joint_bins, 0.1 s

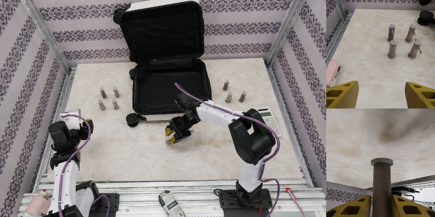R joints 33 105 70 -43 -39 96, 243 -12 83, -22 60 -77, -87 -48 -12, 20. L joints 21 47 23 -3 16 7, 295 356 160, 89 2 -46, 3 -100 0, 46. Camera -174 -15 977, 54 3 -84, -2 -100 -4

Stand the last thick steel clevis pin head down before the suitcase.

128 129 128 129 128 128 0 128 128 128 128 128 128 129
